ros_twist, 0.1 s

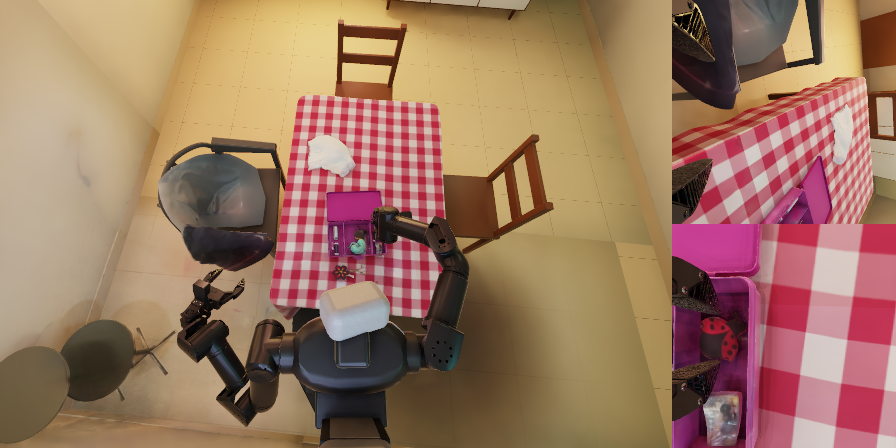R 500 -170 25, 0 0 -100, -100 -4 0, 47. L 273 442 204, 75 -32 -57, -38 -92 1, 92. Camera 74 45 1368, 33 -1 -94, -1 -100 1

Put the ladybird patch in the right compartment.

right_twist: {linear: {x: -0.019, y: 0.004, z: 0.122}, angular: {x: 0.00, y: 0.03, z: 0.01}}
right_gripper: {position: 0.061}
left_twist: {linear: {x: 0.000, y: 0.000, z: 0.000}, angular: {x: 0.00, y: 0.00, z: 0.00}}
left_gripper: {position: 0.092}
